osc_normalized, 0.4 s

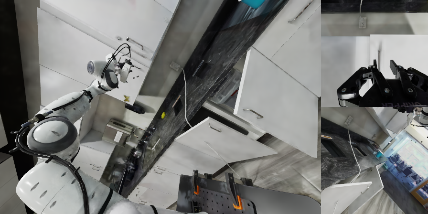R 807 157 578, 84 37 -40, -40 92 0, 40. Camera 132 -454 406, 57 79 -21, 24 -40 -89

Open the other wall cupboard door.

[0.259, 0.114, -0.077, 0.000, 0.000, 0.000, 0.09]
